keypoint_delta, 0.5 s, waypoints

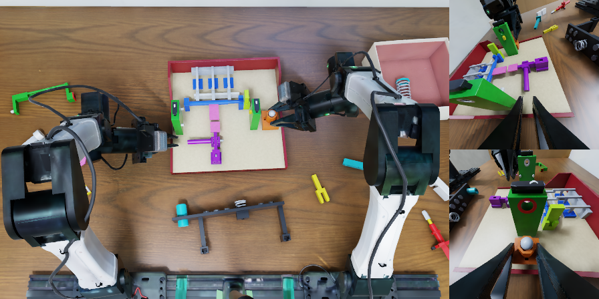R 126 841 372, -86 50 -4, -5 1 100, 34. L -118 833 305, 88 45 16, 4 26 -97, 16. Camera 900, 0 95 32, 100 0 0

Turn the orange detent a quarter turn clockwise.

R500500490497501554503499486 L500501501500501493500498502
